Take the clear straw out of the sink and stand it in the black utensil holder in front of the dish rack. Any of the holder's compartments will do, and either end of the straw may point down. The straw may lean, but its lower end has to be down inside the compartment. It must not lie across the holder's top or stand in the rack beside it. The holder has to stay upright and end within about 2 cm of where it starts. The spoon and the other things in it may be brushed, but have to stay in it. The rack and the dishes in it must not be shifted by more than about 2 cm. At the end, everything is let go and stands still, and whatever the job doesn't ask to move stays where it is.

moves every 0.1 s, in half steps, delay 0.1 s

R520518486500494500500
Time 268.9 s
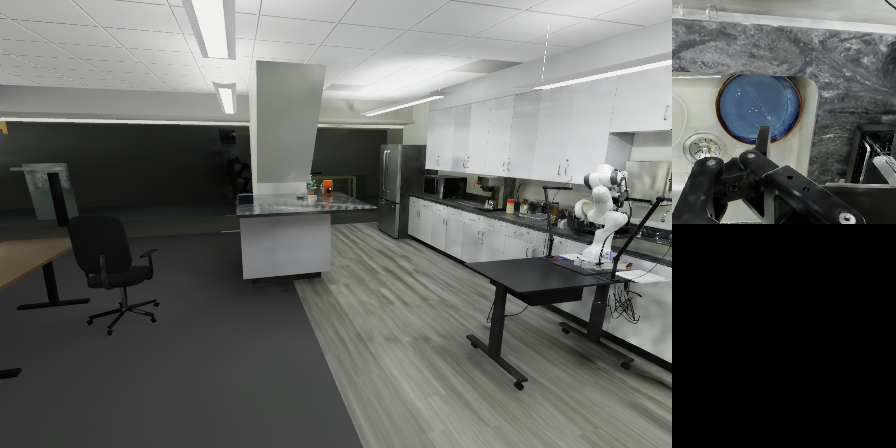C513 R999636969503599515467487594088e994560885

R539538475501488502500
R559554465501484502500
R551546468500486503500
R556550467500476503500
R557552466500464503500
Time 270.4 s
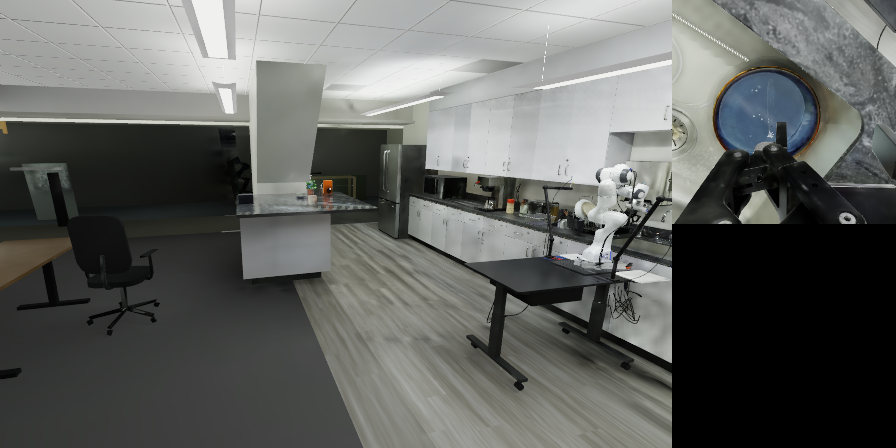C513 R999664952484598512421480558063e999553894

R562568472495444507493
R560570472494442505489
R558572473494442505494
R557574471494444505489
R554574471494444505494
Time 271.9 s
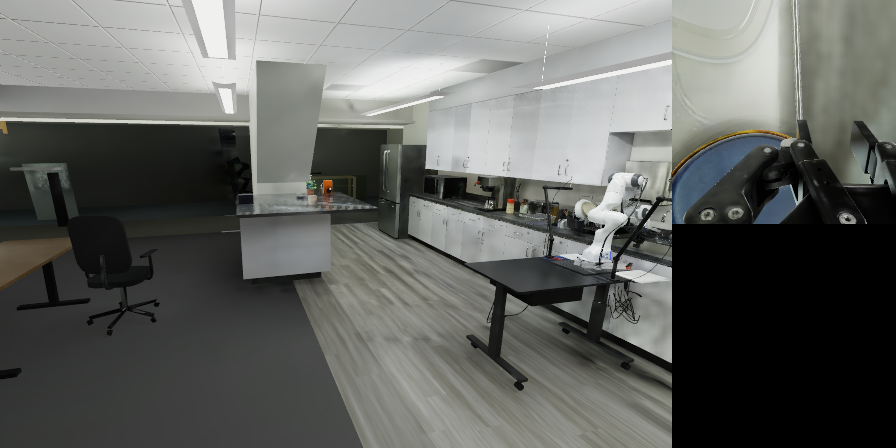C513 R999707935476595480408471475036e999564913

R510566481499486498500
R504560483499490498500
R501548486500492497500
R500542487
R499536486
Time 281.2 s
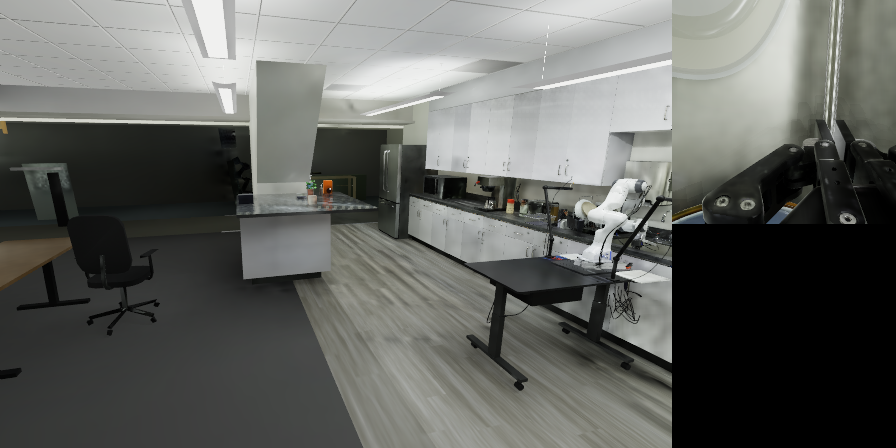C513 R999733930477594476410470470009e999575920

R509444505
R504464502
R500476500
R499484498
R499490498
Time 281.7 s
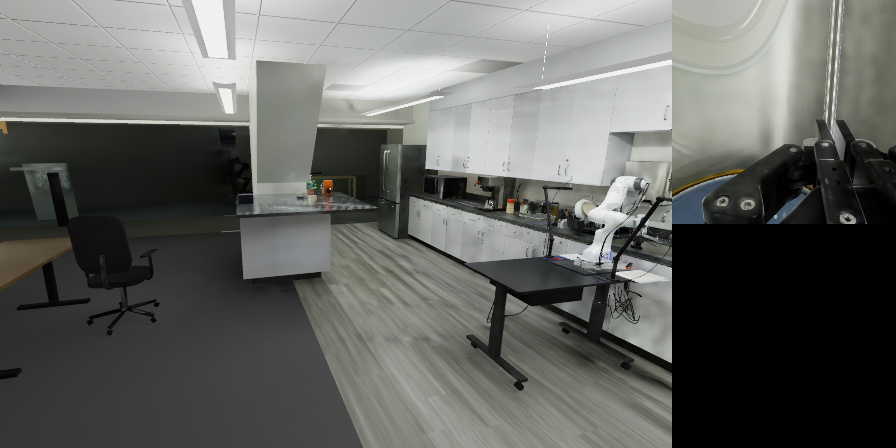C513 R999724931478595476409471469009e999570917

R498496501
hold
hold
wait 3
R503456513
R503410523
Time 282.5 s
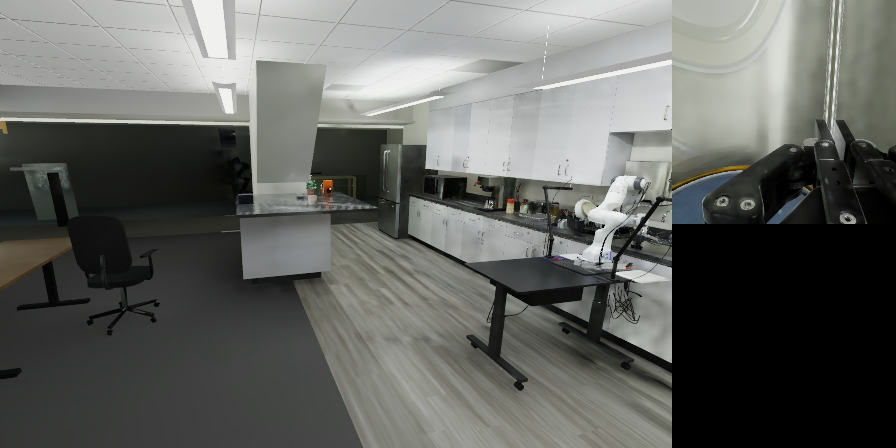C513 R999723931478595477410471468009e999569916

R502368540506502501492
R499344550507502499492
R491338559517506499492
R484344562524510498492
R476352569533516499492
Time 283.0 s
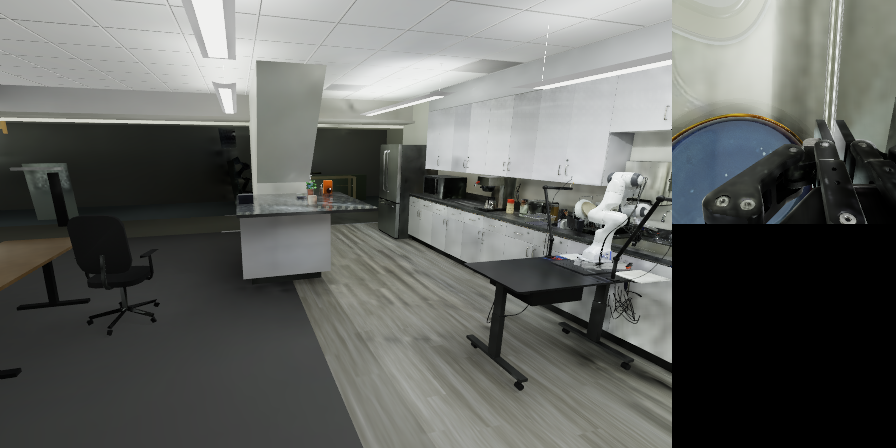C513 R999701939477596482409472469009e999561911

R472360570538518499492
R466366572542520497492
R460372574543522496492
R454376577542522494492
R450378580542524494492
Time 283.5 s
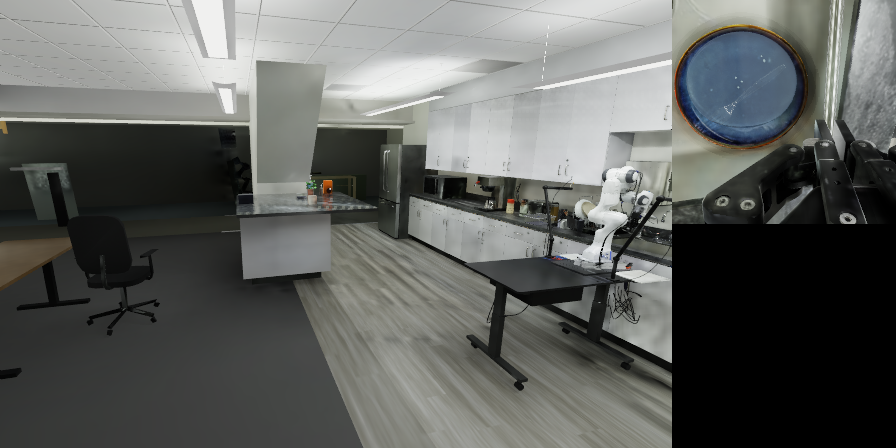C513 R999675955477597510405480475009e999555903

R448382584542524494492
R443386588542524491492
R441390592542526491492
R441394595541530490492
R444400598540534488492
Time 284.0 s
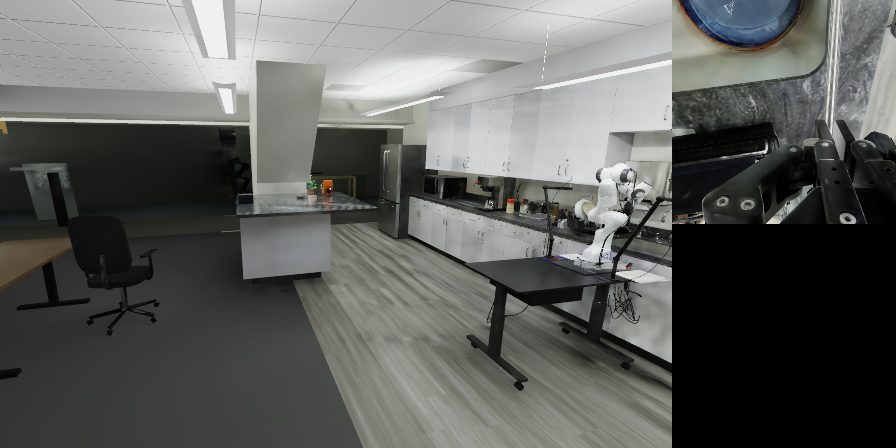C513 R999652973483590540402489483009e999554894

R443404601540536488492
R440410604538534489492
R439414605535534489492
R451434585525526492492
R464454560515520496492
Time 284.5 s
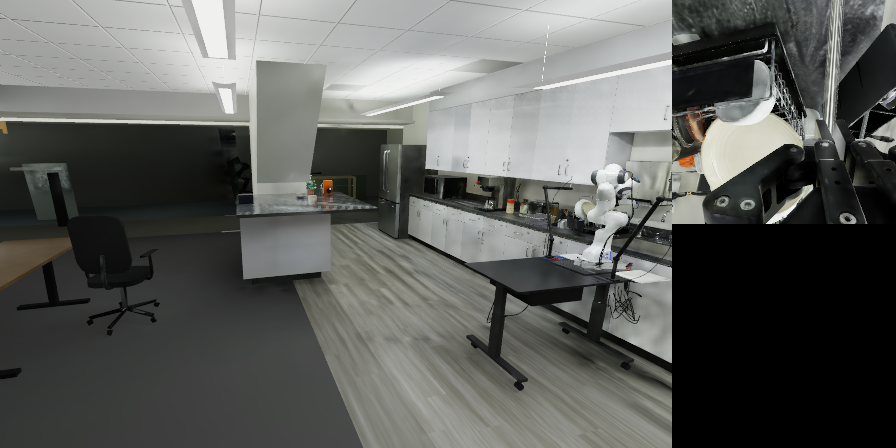C513 R999634993497578563400498498009e999556885

R480470542509514498492
R493480532506512501492
R497484528504510502492
R498488525504508502492
R499486527503508500492
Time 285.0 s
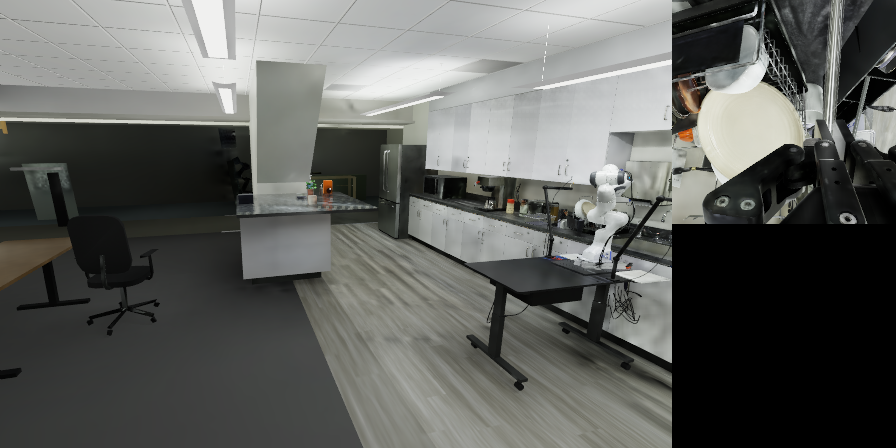C513 R999629999502574567400500503009e999558882

R499484527503508500492
R499482527503508500492
R500480528506508501492
R502482524506506501492
R505484522504506502492
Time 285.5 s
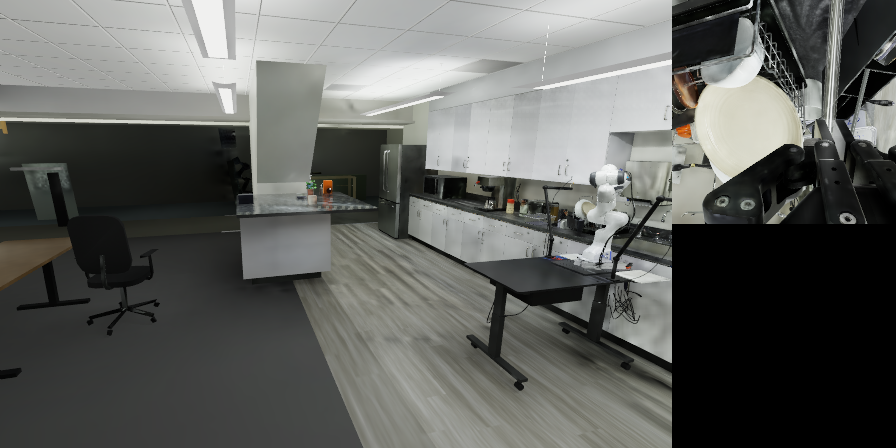C513 R999628999503574567400500504009e999558882

R508488516503506500492
R510488515501506502492
R509488514501506502492
R509488514501506502492
R509492514
R506498511
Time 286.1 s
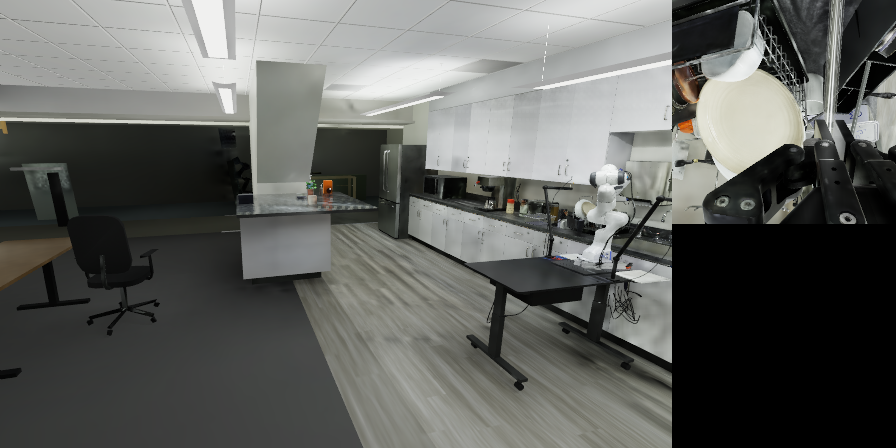C513 R999626999504573568400500506009e999558882

R505502506
R505504503
R506504501
R504504499
hold
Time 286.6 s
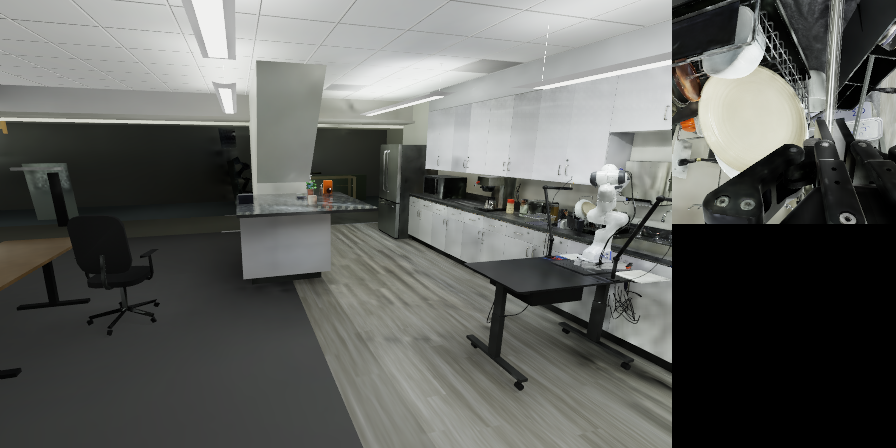C513 R999626999504573568400499507009e999557883

hold
hold
hold
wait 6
R486490527507496502492
R475482554511494504492
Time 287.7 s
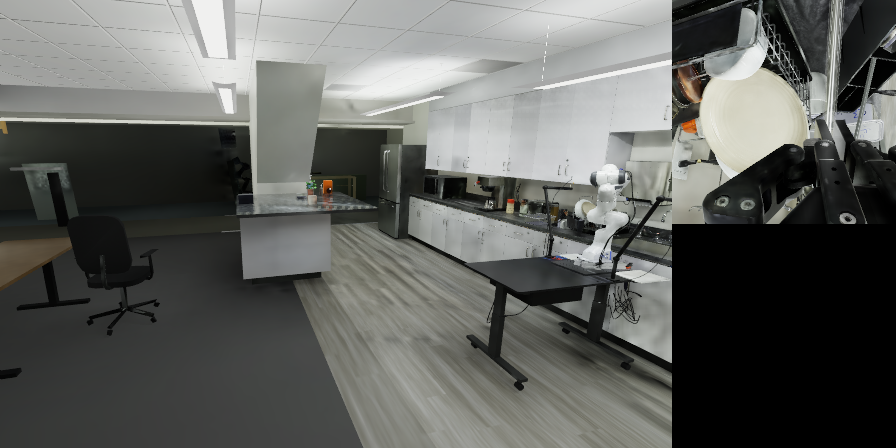C513 R999626999504573568400499507009e999557883

R467476576515492506492
R466474590523488509492
R466474598529484513492
R476480584527484511492
R480480586531484513492
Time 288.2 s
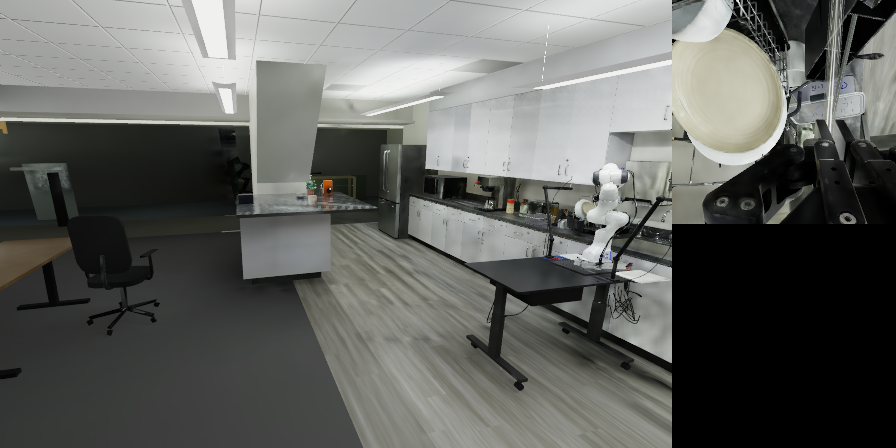C513 R999620999495564576400493499009e999556884

R480480589536482512492
R481482578532484510492
R479486582532482510492
R476486590536480512492
R480486576532482510492
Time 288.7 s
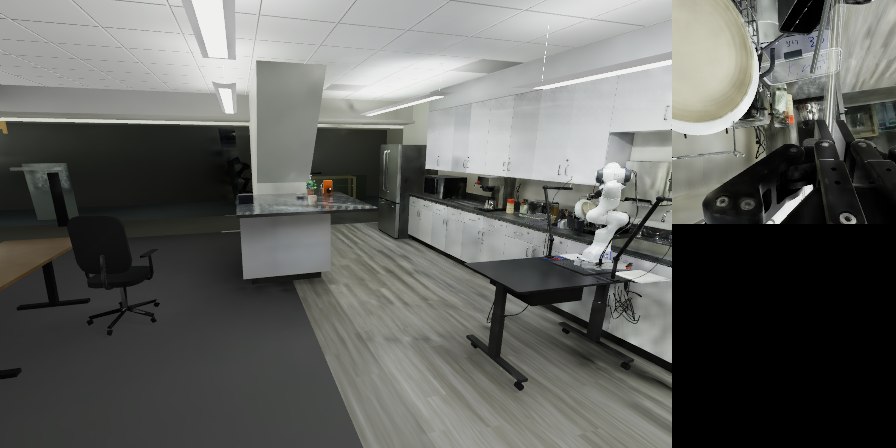C513 R999617999483548586402487488009e999554890

R482498582529484510492
R480504589528486508492
R482504579524488507492
R488526567518492503492
R493546555511494501492
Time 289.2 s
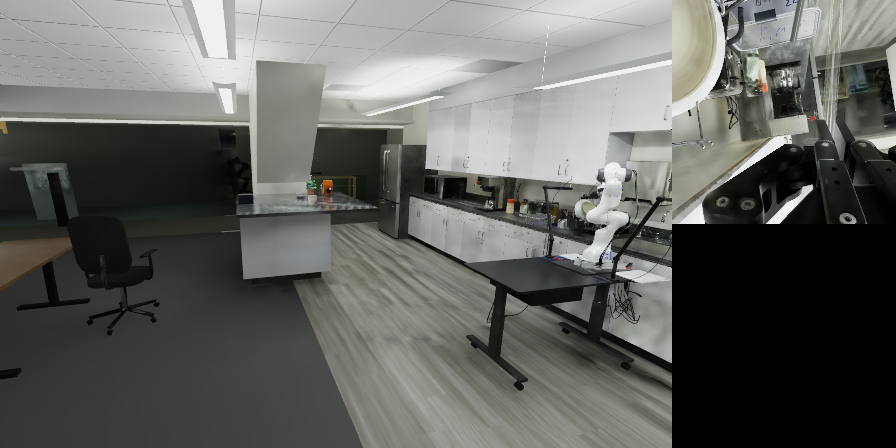C513 R999618999474536590404483479009e999553898

R496564537508496501492
R496574524507498499492
R497582513507500499492
R495586504507500499492
R492582496507500499492
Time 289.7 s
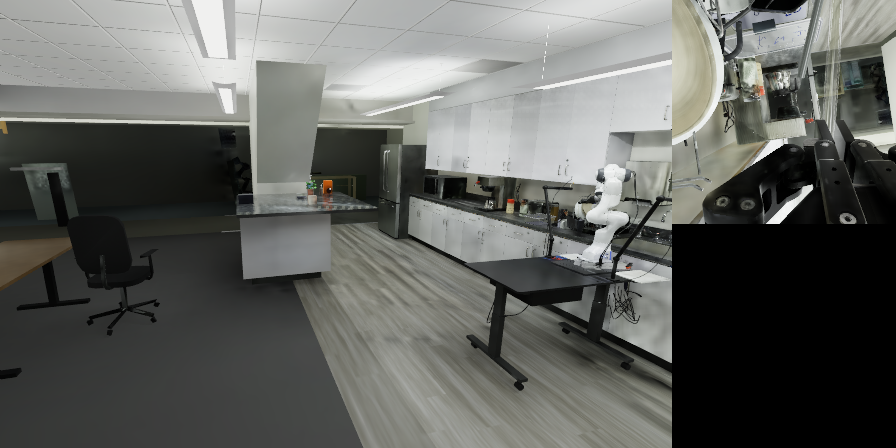C513 R999631999473534590404483477009e999554906

R492558496507500499492
R493546495507500499492
R495536494507500499492
R496534493507500499492
R496532493507500499492
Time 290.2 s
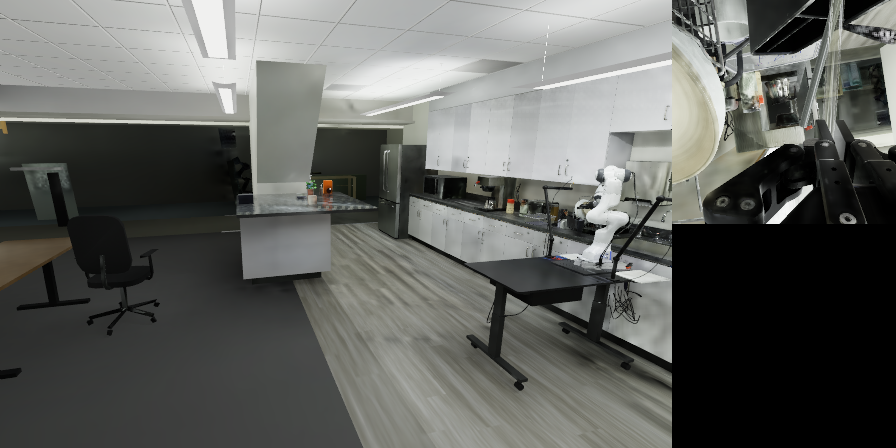C513 R999642999472534590404483477009e999555910

R499528493507500499492
R501524494507502499492
R503520495507502499492
R502518493507502499492
R501518494507502499492
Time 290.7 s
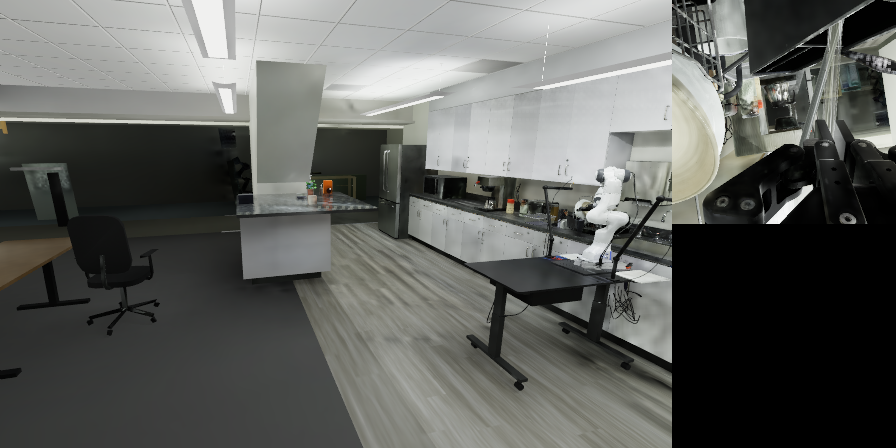C513 R999648999472534590404483476009e999555912

R501516494507502499492
R502510496507502499492
R503504497507502499492
R505500496507502499492
R505498496507502499492
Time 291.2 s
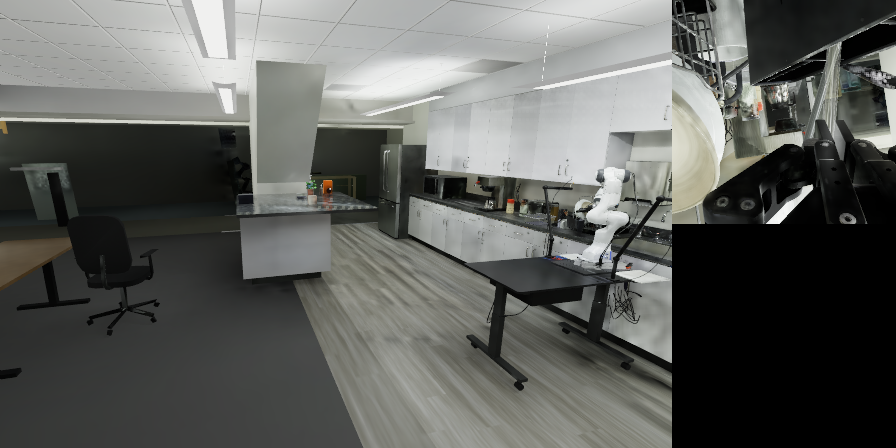C513 R999650999472534590404483476009e999556913

R505498496507502499492
R502500496
hold
hold
hold
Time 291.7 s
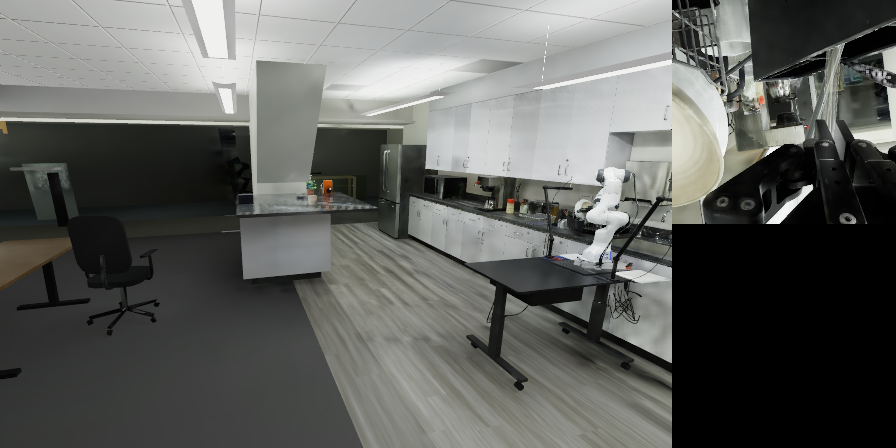C513 R999650999473531591404484477009e999556913

hold
hold
hold
hold
hold
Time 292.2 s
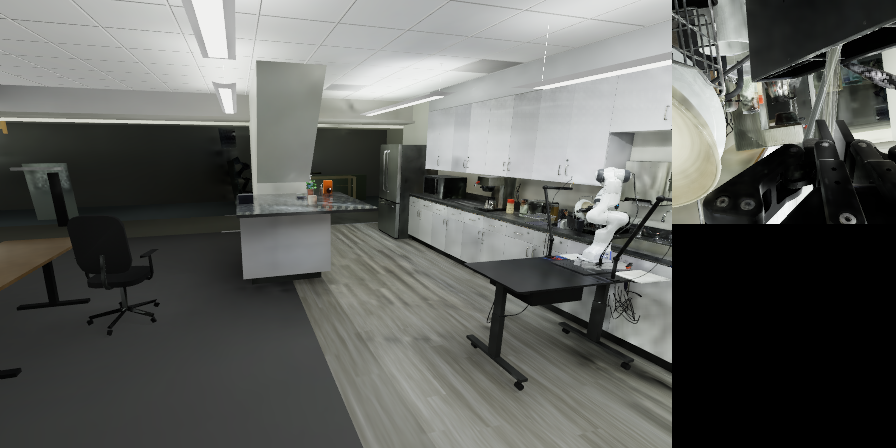C513 R999650999473531591404484477009e999556913

hold
R503500500497500500522
R500500500497500500522
R500500500497500500521
R500500500497500500512
hold
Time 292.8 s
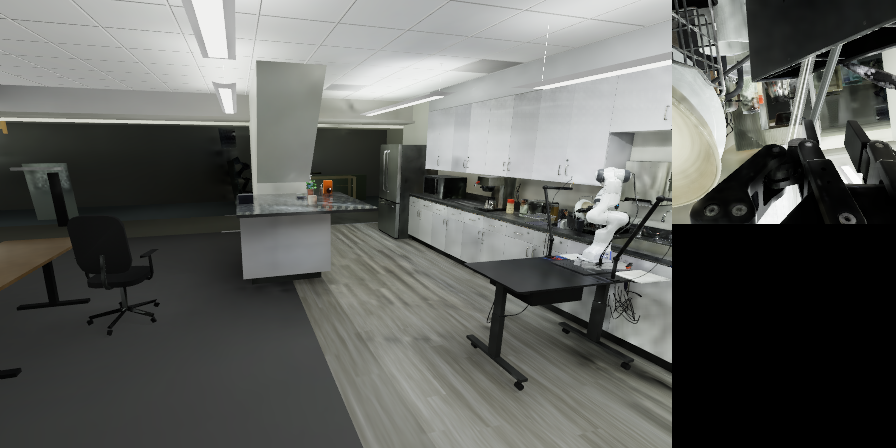C513 R999650999473531591404484477029e999556913

hold
hold
hold
hold
hold
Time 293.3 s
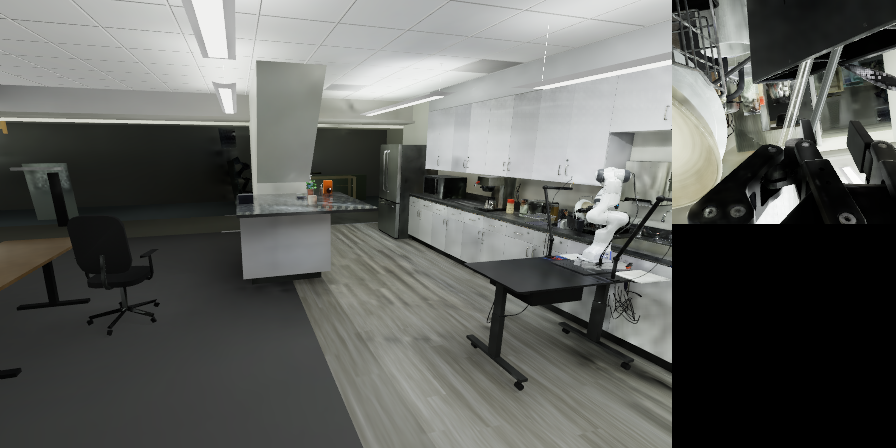C513 R999650999473532591404484477031e999556913

hold
hold
R508486475
R515474449
R523464424
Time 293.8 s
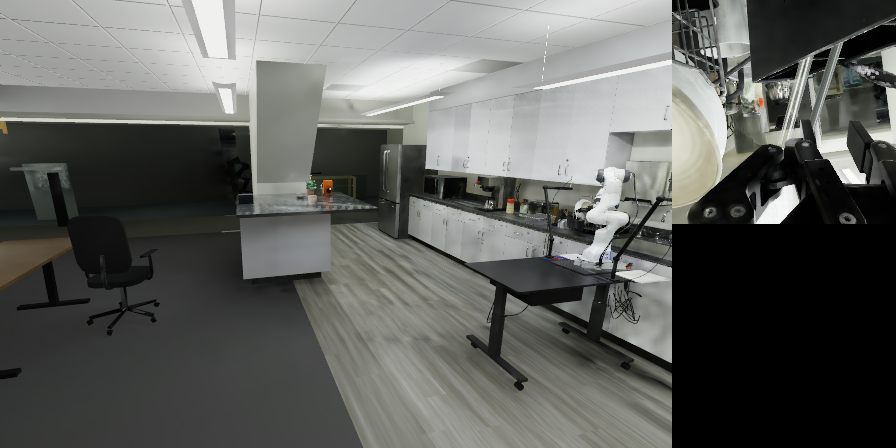C513 R999649999473533590404484477031e999555912

R517468429
R513450409505500503531
R512436395505498503531
R515418379505498503540
R517402370505498503540
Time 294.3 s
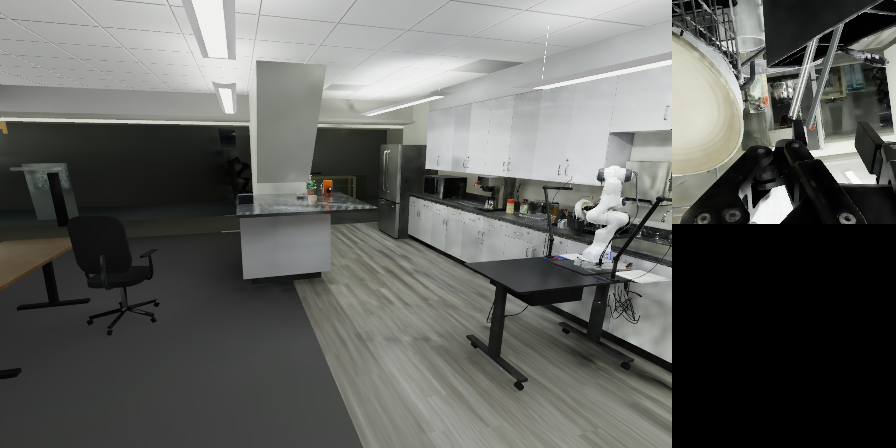C513 R999642999474534590404485478047e999554903

R502424402505498503537
R489452436505498503529
R478482467504496505520
R477502485502494506512
R482508491502494506500
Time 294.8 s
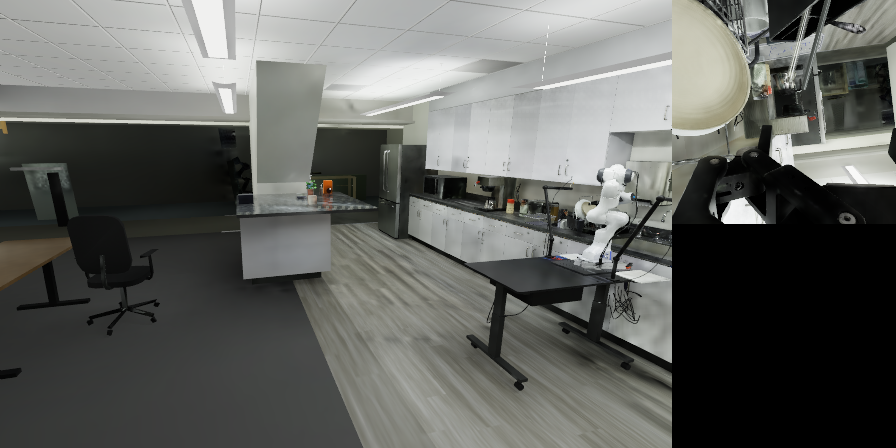C513 R999630999475534591403486479087e999554890

R486506493504496505500
R493504495
hold
hold
hold
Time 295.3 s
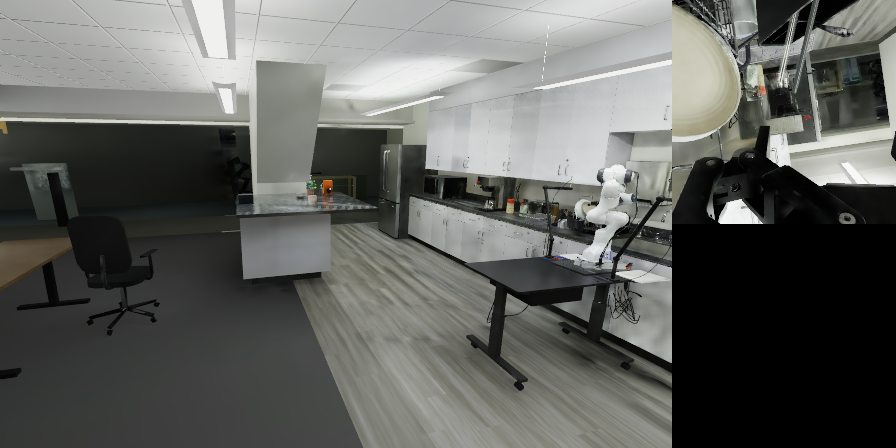C513 R999631999473532591404483477088e999554889

hold
hold
hold
hold
hold
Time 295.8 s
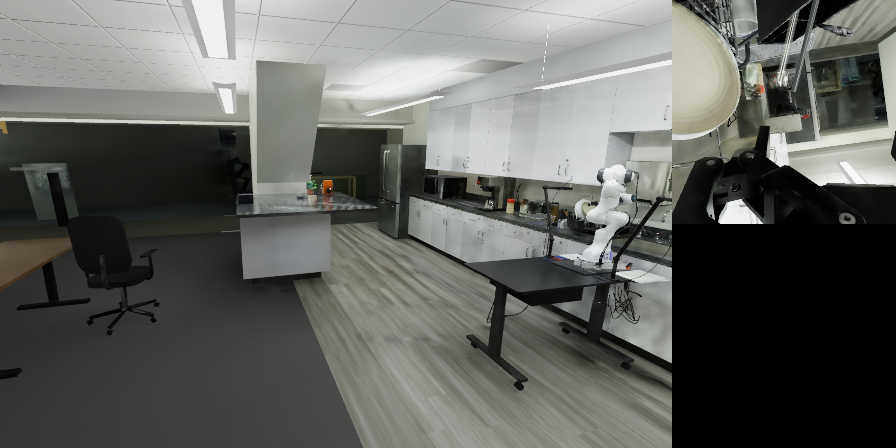C513 R999631999473532591404484477088e999554889

hold
hold
hold
hold
hold
hold
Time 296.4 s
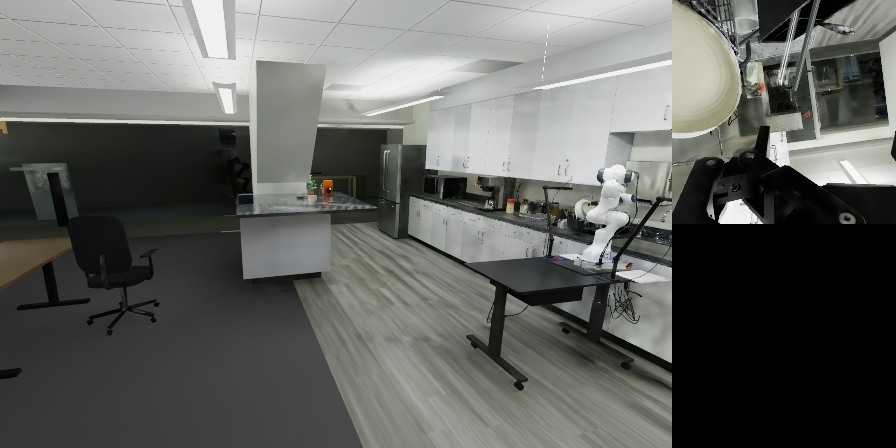C513 R999631999473531591404484477088e999554889

hold
hold
hold
hold
hold
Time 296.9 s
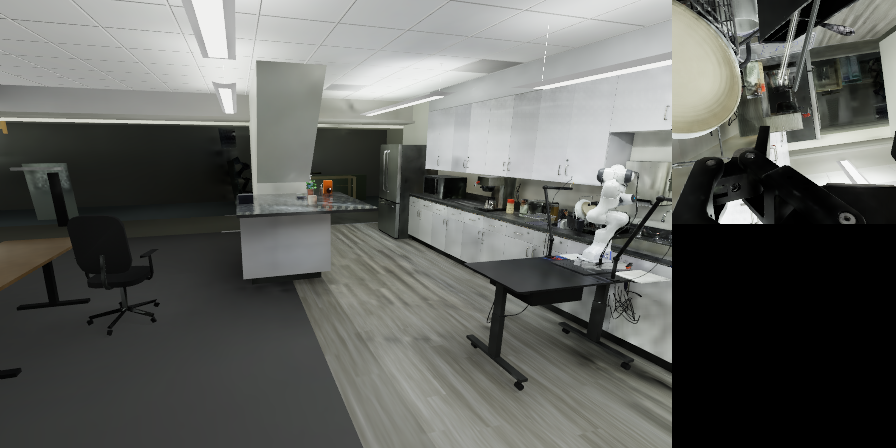C513 R999631999473532591404484477088e999554890

done
